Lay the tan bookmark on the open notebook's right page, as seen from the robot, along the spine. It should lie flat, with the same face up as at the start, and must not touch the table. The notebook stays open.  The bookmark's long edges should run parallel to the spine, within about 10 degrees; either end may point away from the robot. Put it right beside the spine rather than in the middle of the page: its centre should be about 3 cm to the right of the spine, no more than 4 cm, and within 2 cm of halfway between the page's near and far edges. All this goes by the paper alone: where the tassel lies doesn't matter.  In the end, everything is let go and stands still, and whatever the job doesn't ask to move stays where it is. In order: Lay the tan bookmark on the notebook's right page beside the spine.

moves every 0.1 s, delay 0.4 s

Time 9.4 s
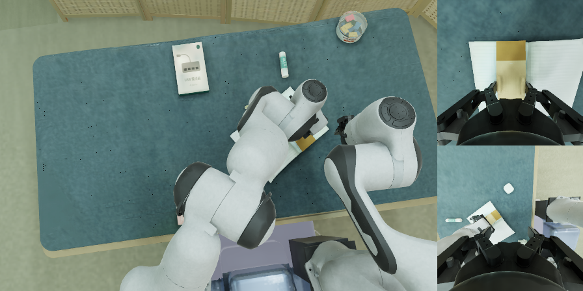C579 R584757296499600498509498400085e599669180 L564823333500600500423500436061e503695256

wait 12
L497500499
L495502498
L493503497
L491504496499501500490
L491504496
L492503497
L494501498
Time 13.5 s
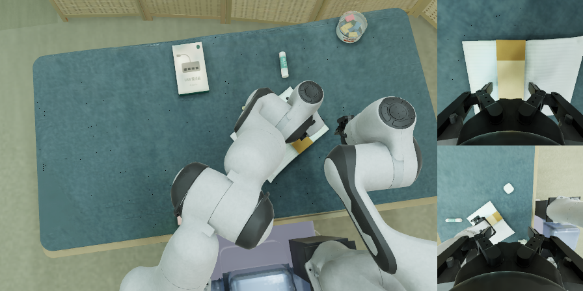C579 R584757296499600498509498400085e599669180 L562824332500600499422500437085e502694256

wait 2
L501497500
L501493500
L501476500
L501460500
L497439504
L492424505
L487419508
L484421509
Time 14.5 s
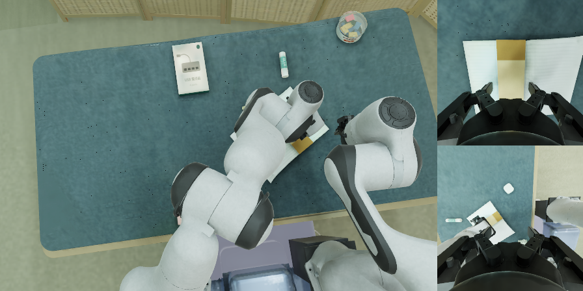C579 R584757296499600498509498400085e599669180 L562822333501600500422501437085e501693255

L486440505497499500500
L491459501496499500500
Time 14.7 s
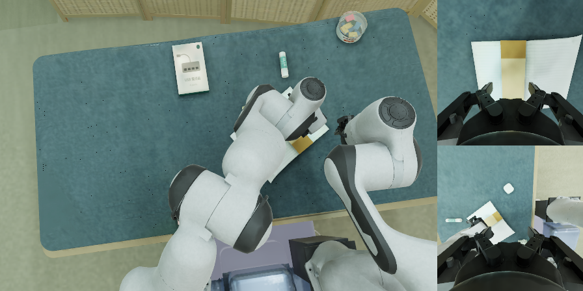C579 R584757296499600498509498400085e599669180 L561810335500600502422501438085e499688252

L496479496496499500500
L501492493496500500500
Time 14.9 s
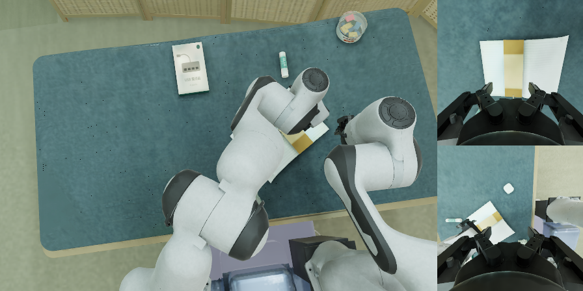C579 R584757296499600498509498400085e599669180 L560801338500600502422502437085e497685249

L502497492496500500500
L503498492496500500500
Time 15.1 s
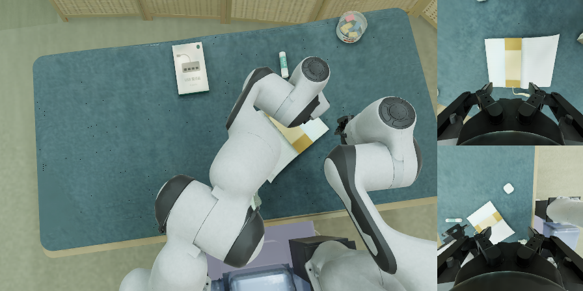C579 R584757296499600498509498400085e599669180 L557793340500600503422502437085e495683247

L502498492496499500500
L502498493496499500500
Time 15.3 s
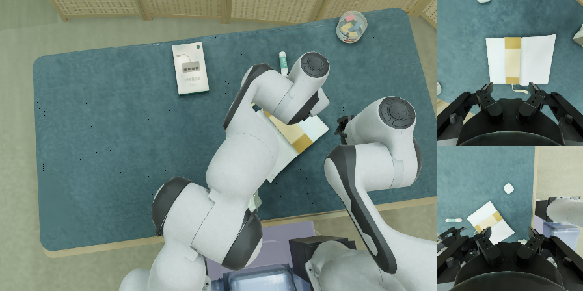C579 R584757296499600498509498400085e599669180 L557791340500600503422502437085e495682247

L502497495497500500500
L501497498
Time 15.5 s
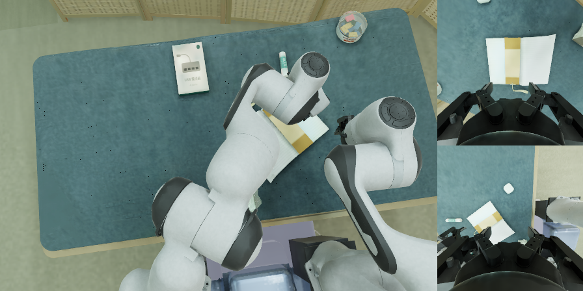C579 R584757296499600498509498400085e599669180 L557791340500600503422502437085e495682247

L501497500
hold
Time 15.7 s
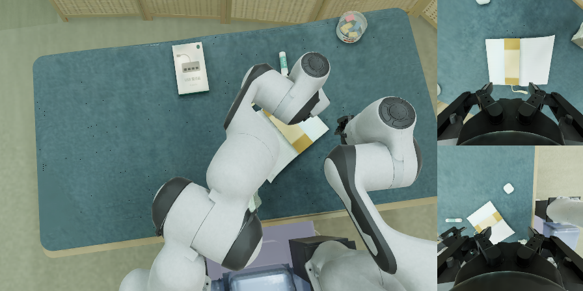C579 R584757296499600498509498400085e599669180 L557791338500600501422501437085e495682247

hold
hold
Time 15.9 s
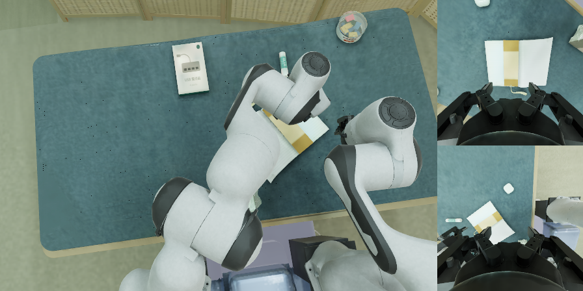C579 R584757296499600498509498400085e599669180 L557791338500600500422500437085e495682247

hold
hold
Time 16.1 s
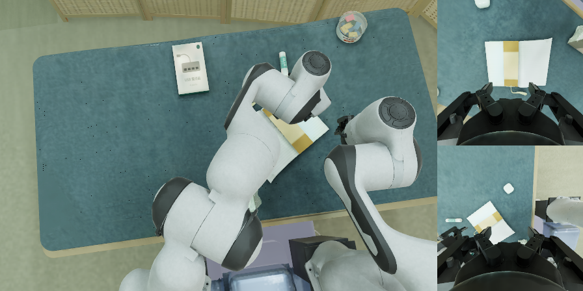C579 R584757296499600498509498400085e599669180 L557790338500600499422500437085e495682247

hold
hold
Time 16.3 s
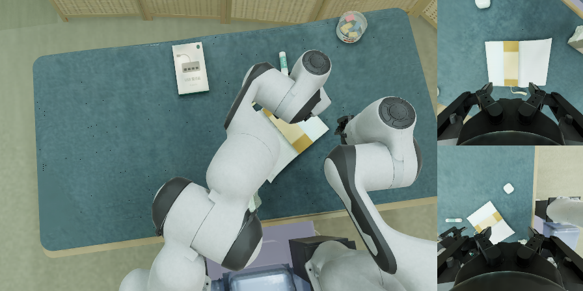C579 R584757296499600498509498400085e599669180 L557790338500600499422500437085e495682247

hold
hold
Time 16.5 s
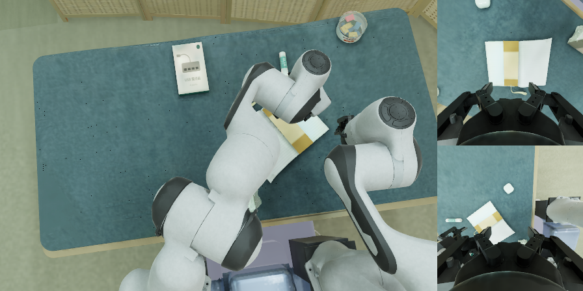C579 R584757296499600498509498400085e599669180 L557790338500600499422500437085e495682247

hold
hold
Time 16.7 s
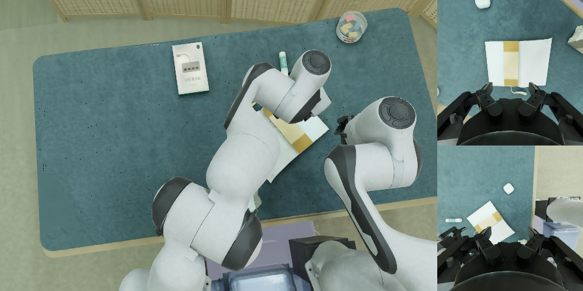C579 R584757296499600498509498400085e599669180 L557790338500600499422500437085e495682247

hold
hold
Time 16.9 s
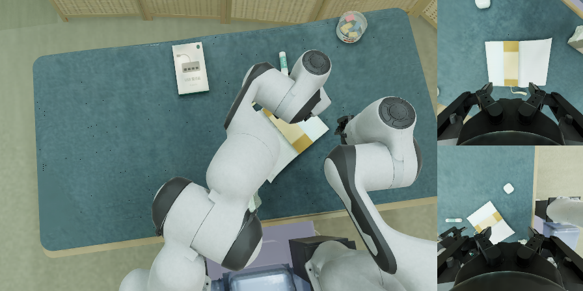C579 R584757296499600498509498400085e599669180 L557790338500600499422500437085e495682247

hold
hold
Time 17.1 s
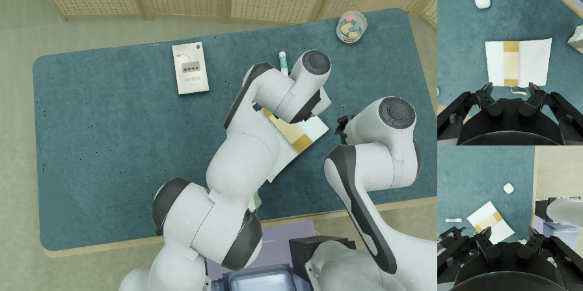C579 R584757296499600498509498400085e599669180 L557790338500600499422500437085e495682247

done
